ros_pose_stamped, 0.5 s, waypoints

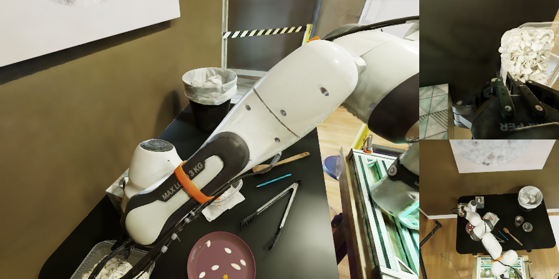R 688 413 54, 24 35 -91, -10 94 33, 12. Camera 364 560 628, 33 -73 -60, -92 -39 -3
pose: {position: {x: 0.6880, y: 0.4128, z: 0.0544}, orientation: {x: -0.030, y: 0.976, z: 0.174, w: 0.130}}
gripper: {position: 0.0123}

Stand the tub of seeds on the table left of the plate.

pose: {position: {x: 0.6901, y: 0.4154, z: 0.0567}, orientation: {x: -0.028, y: 0.975, z: 0.177, w: 0.130}}
gripper: {position: 0.0002}
